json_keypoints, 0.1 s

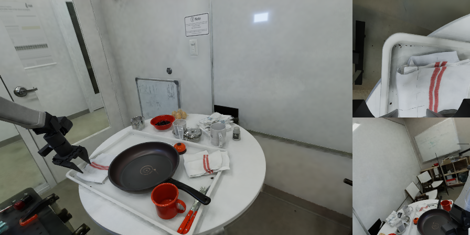R 364 194 78, 20 3 -98, 95 24 20, 46. Camera 138 -528 550, 71 56 -43, 57 -81 -12
{"arm": {"points": [339.9, 190.6, 195.0, 332.8, 186.4, 70.8, 395.6, 202.2, 84.3]}}

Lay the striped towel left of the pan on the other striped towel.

{"arm": {"points": [342.9, 188.8, 182.7, 330.0, 184.0, 58.7, 395.3, 199.7, 70.0]}}
